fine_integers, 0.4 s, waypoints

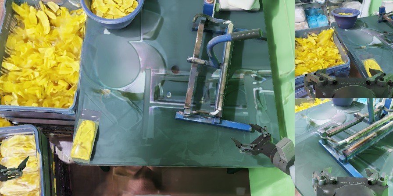R 371 -335 121, 58 43 -69, 60 -80 1, 84. L 303 447 223, 74 -32 -58, -41 -91 -1, 103. Camera 115 14 1306, 32 -1 -95, -2 -100 0
37067,-33502,12132,-25472,-8524,-10957,8375,30252,44697,22319,25866,-5583,13305,10320

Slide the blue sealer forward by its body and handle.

41321,-35205,4813,-24141,-12694,-8448,8297,30252,44697,22319,25866,-5583,13305,10320
